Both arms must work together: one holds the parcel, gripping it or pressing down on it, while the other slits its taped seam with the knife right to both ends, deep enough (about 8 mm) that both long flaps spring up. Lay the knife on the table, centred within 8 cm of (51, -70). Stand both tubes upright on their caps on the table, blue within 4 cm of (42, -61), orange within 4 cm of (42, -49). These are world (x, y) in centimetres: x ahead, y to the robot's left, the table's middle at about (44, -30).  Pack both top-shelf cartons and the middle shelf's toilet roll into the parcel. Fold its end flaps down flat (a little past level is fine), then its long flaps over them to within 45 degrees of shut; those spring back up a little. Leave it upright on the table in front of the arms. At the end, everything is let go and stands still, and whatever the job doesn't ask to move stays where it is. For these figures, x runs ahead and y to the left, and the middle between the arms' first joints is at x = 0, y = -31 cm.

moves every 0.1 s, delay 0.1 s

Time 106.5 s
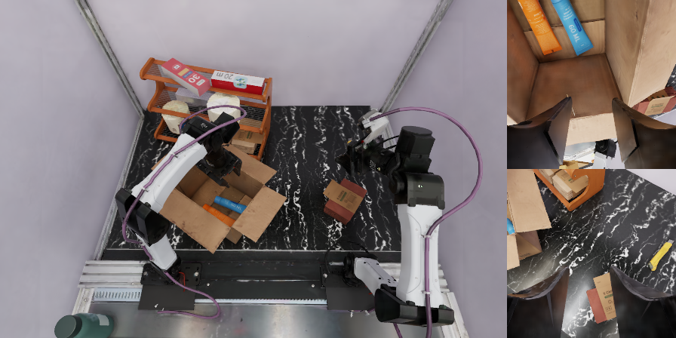C559 R557657359446542573581500559044 L475690356504599514562487577048

L502499502
L501499502
L501500502
hold
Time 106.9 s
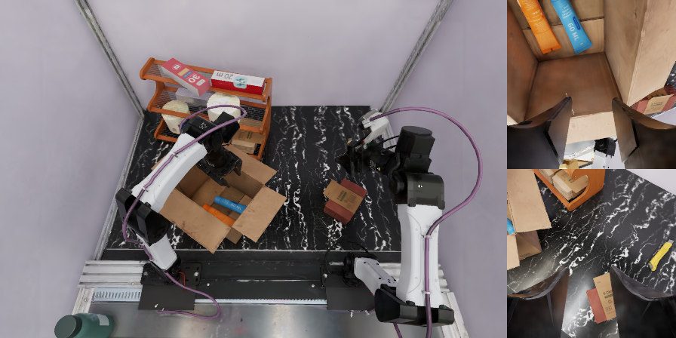C559 R557657359446542573581500559044 L475690356505599514562486577048

hold
L500515501498500501500
L500530501496499502500
L499530501496499502500
L499540501495499503500
L500543503495499503500
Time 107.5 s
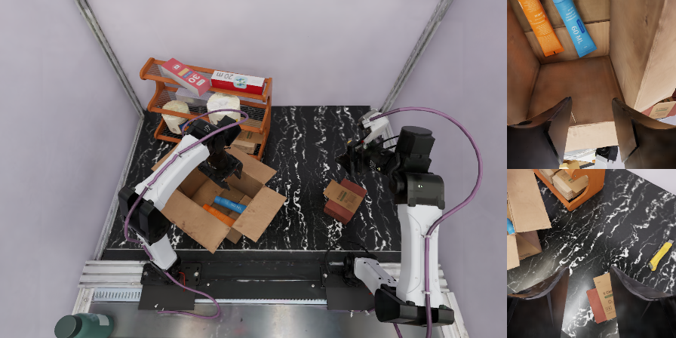C559 R557657359446542573581500559044 L475695355503599510563490577048

L499536502496499503500
L499541503495498503500
L499543503495498503500
L498536501496498502500
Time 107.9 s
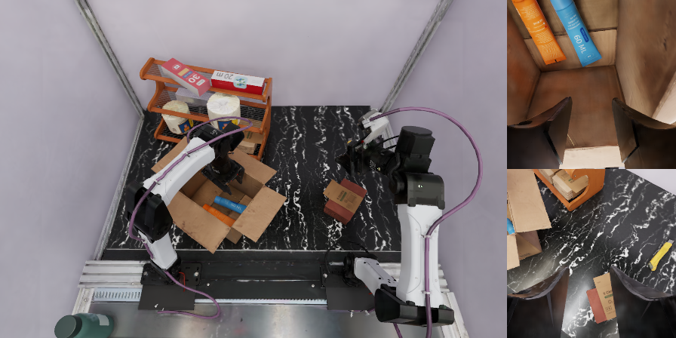C559 R557657359446542573581500559044 L475705356500600506563495578048

L497538500495499503500
L496538499496500502500
L496542497495501502500
L496546495494501501500
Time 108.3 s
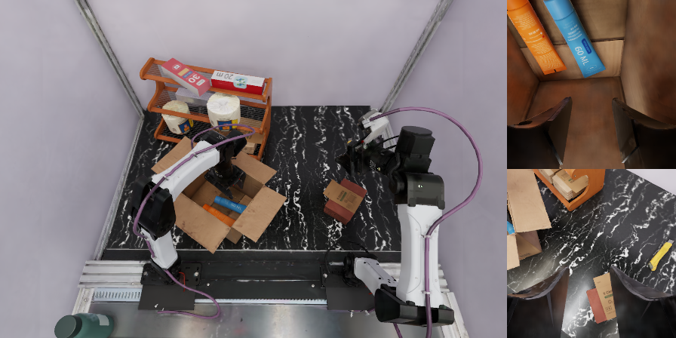C559 R557657359446542573581500559044 L475716355497600501563501578048

L497534497495501500500
L498530498496500497500
L500527499497499494500
L499528498497498494500
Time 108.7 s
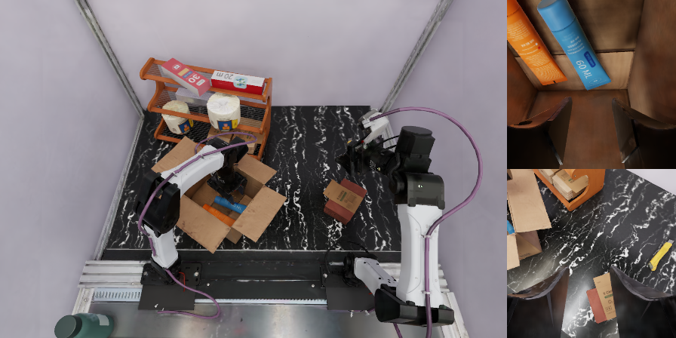C559 R557657359446542573581500559044 L476724355498600497563504578048

L497523499497499495500
L497516500498499497500
L496511499
L491512496502496498500
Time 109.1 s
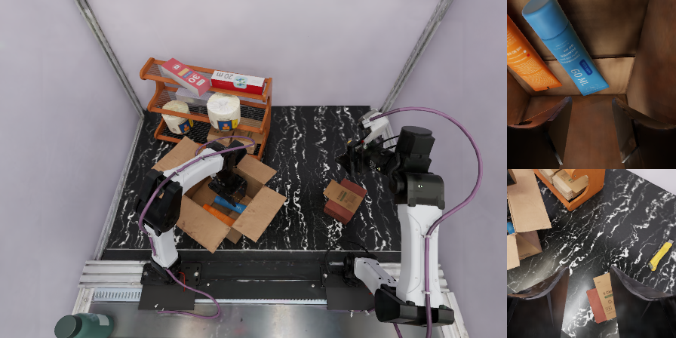C559 R557657359446542573581500559044 L477728355502600496562502578048

L489515495505493497500
L488514494507491496500
L489506499510489494500
L492502504512488494500
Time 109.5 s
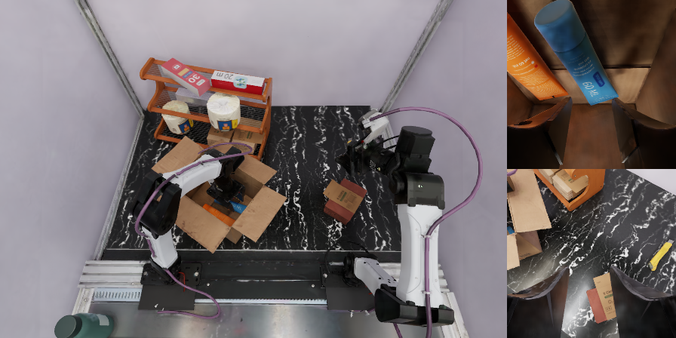C559 R557657359446542573581500559044 L475733351504600498559499581048

L491504505512488494500
L491507503511488495500
L491506504509490496500
L493503505507493498500
